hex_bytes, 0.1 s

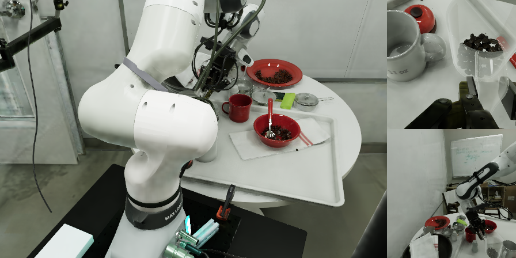R 34 660 1032, -53 73 -43, -66 -3 75, 25. Camera 812, 0 62 79, 100 0 0

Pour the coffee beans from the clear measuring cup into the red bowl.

7FB8018058097F4802FFD
